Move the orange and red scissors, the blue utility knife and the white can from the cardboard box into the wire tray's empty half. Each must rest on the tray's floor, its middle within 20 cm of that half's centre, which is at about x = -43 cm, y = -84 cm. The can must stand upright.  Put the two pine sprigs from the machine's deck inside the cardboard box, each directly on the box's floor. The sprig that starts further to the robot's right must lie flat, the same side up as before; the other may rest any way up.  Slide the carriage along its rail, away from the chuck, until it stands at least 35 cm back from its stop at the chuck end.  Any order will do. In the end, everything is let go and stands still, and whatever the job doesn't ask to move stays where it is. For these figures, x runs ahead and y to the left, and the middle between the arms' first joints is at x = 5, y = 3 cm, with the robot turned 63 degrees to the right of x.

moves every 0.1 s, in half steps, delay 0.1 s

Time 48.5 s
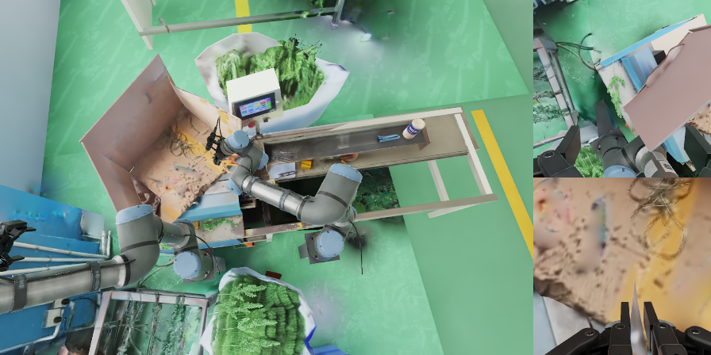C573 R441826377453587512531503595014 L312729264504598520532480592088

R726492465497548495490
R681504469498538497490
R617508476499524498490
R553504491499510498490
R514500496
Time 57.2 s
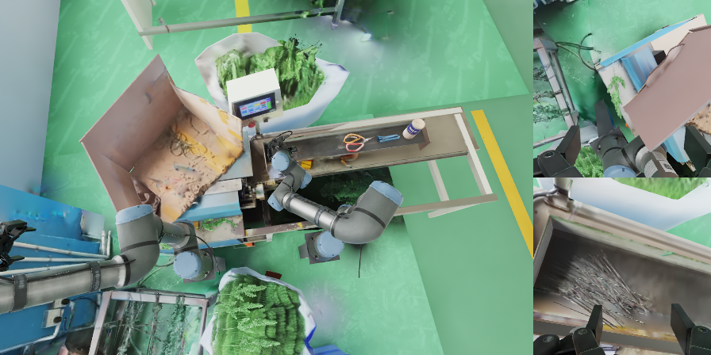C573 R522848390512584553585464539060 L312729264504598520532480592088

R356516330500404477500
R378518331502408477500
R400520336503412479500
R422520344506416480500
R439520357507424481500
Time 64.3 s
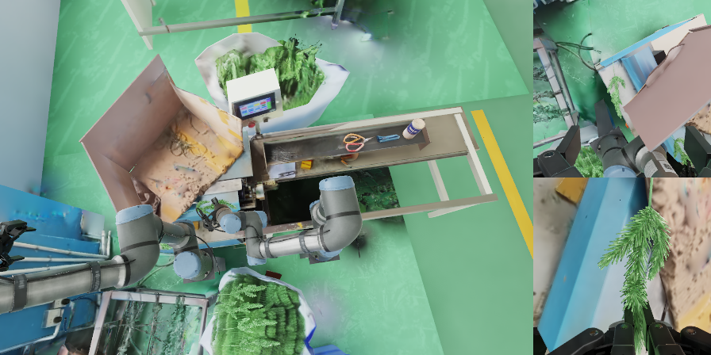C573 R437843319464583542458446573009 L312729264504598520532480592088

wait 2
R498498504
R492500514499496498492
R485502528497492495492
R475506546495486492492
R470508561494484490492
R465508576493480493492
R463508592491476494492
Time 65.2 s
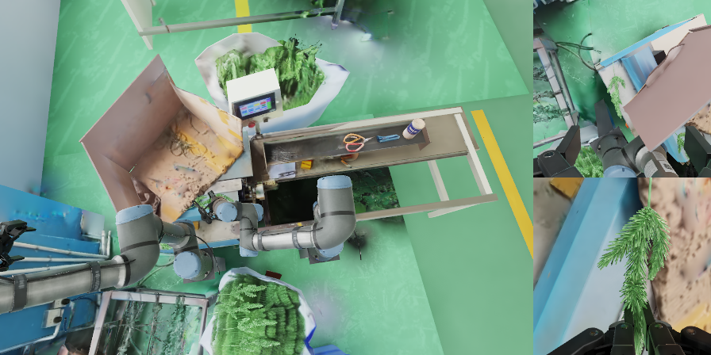C573 R433844328465586536449450570009 L312729264504598520532480592088

R462506606493472497492
R465506618494470499492
R472506626497470502492
R479504633498470504492
R486502636500470504492
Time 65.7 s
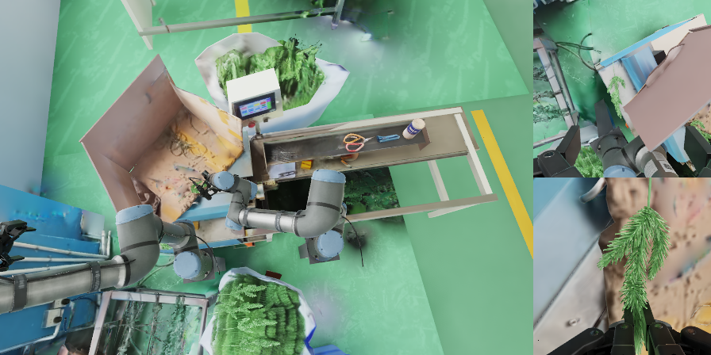C573 R425845354459588524434454559009 L312729264504598520532480592088

R492500635503470508492
R499500628504472510492
R508498615505476508492
R511498597505482508492
R511498574506486506492
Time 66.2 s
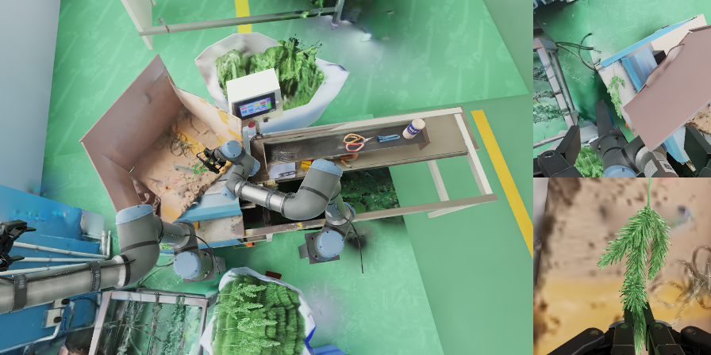C573 R425845382450585516426448543009 L312729264504598520532480592088

R505500546503492505492
R501500521
R500502504
hold
hold
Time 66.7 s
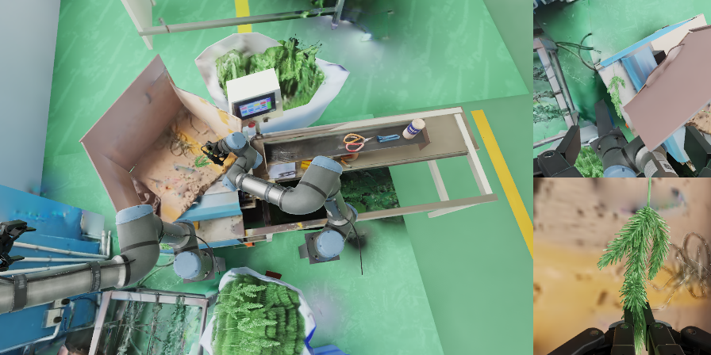C573 R426845390447583515425446538009 L312729264504598520532480592088

hold
R500514500
R500526500
R500536500
R500534500
R500534500
R500536500
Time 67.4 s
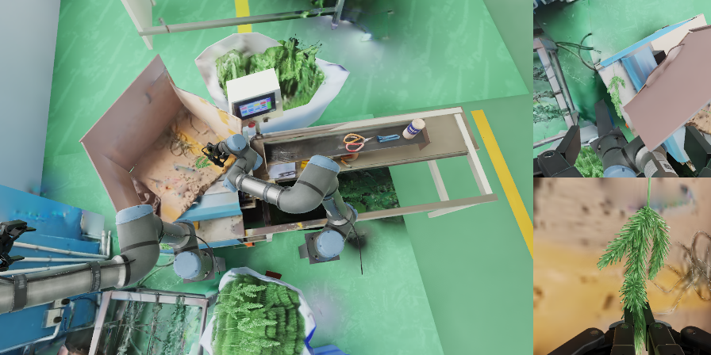C573 R426850390447583515425445538009 L312729264504598520532480592088

R500536500
R500536500
R500524500
R500512500499500498520
R502504499499500498520
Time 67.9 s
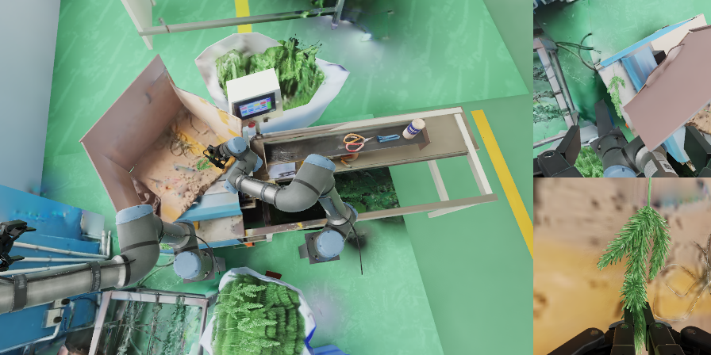C573 R426857390447583515425445538009 L312729264504598520532480592088

R502504499499500498520
R500500500500500500508
hold
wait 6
R518460496
R536418489
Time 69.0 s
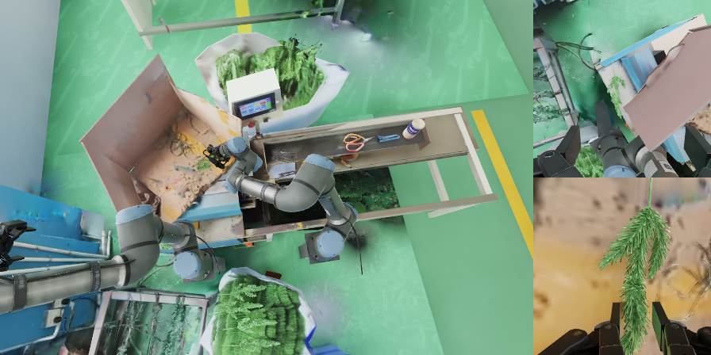C573 R426857390447584515425446538029 L312729264504598520532480592088

R545386474500500500538
R539386464500500500538
R534388456500500500537
R531386455501498502524
R520428471501500502512
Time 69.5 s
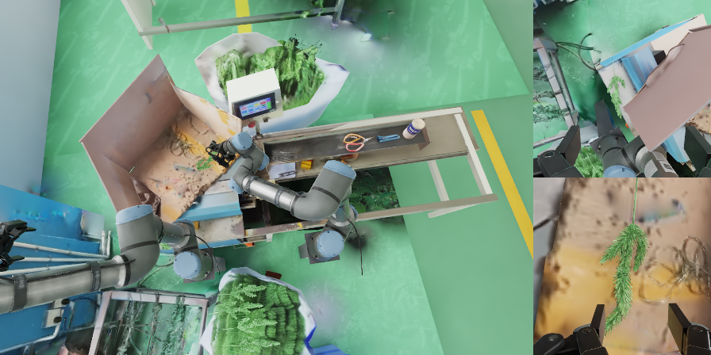C573 R435834383448584515425446538062 L312729264504598520532480592088

R509468488
hold
hold
hold
R511510495502496496500
R541538486508488486500
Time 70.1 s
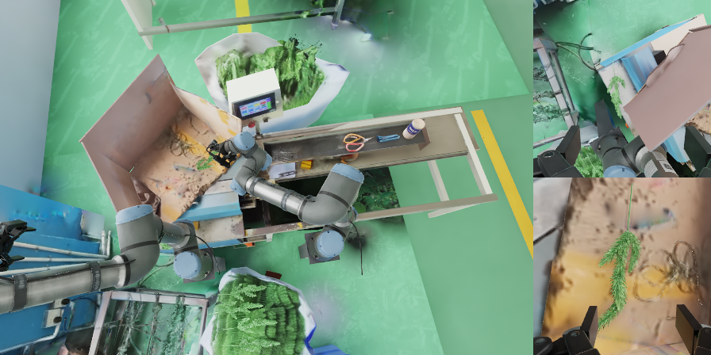C573 R437827381447584515425446538068 L312729264504598520532480592088

R584574471515476472500
R624604458520464460500
R657622445521454451500
R678626438519448448500
R683618438517446447500
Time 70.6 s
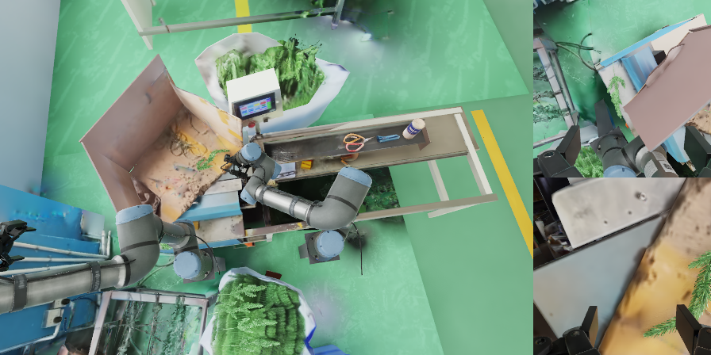C573 R461848373468593515407466511068 L312729264504598520532480592088

R672602443510448451500
R641578454506458461500
R591546469504472476500
R541518486503488489500
R510502496
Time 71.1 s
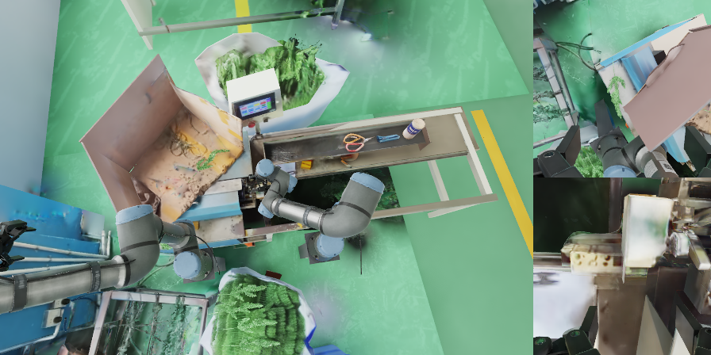C573 R493867362493598516403496478068 L312729264504598520532480592088

hold
hold
hold
R499510503
R498522504
R498534504
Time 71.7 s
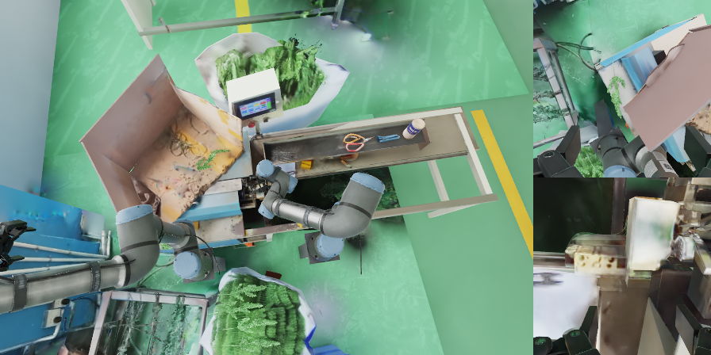C573 R493868362493599516403497477068 L312729264504598520532480592088

R499536503
R501536502
R500534504
R500534504
R500534504
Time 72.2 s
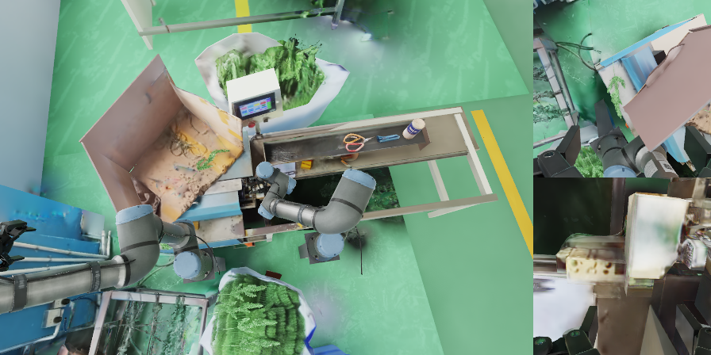C573 R493875363493598516403497477068 L312729264504598520532480592088

R501534502
R500534504
R500534504
R500536504
R500536504
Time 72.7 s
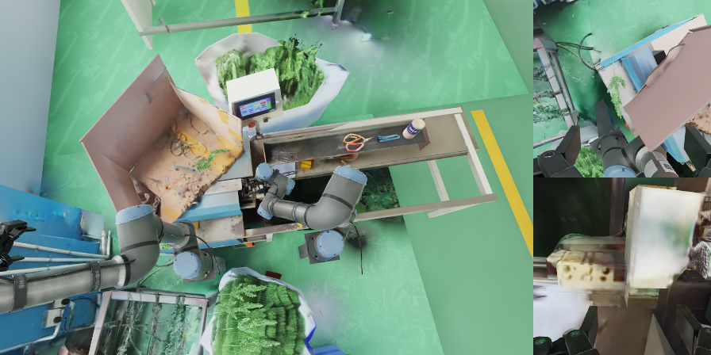C573 R492882364493598516403497477068 L312729264504598520532480592088

R500536504
R500534504
R500532504
R514520503
R525508503
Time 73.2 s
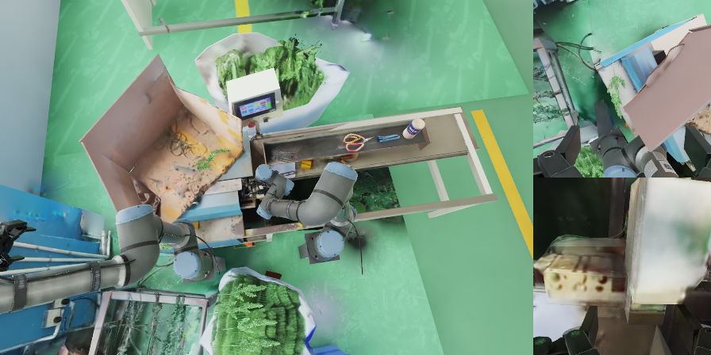C573 R492889365493598516403497477068 L312729264504598520532480592088

R535502504
R534500505
R535500504
R535498504
R534500505
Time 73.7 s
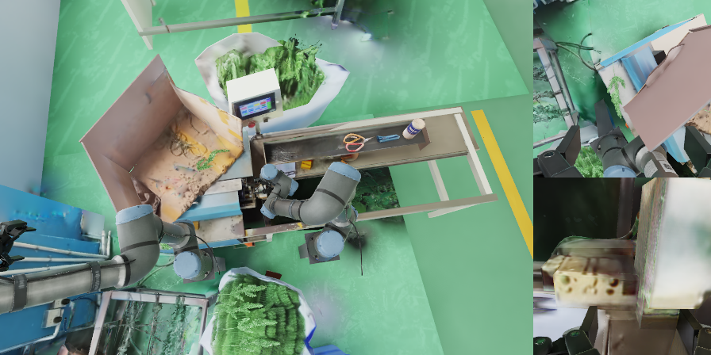C573 R498890366493599516403497477068 L312729264504598520532480592088

R534500505
R525500503
R525500503
R528500504
R535500504
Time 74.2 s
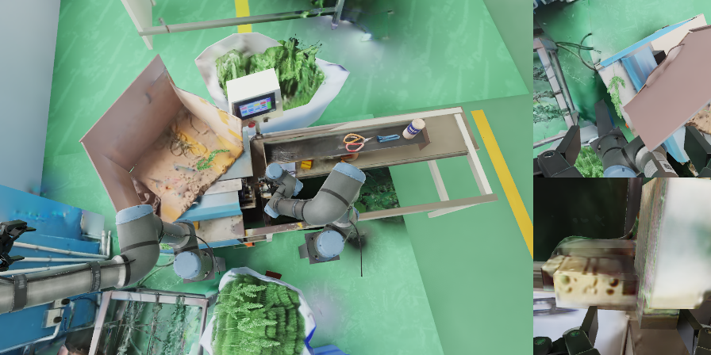C573 R505890367493599516403497477068 L312729264504598520532480592088

R536500506
R534500505
R535500504
R535498504
R535498504
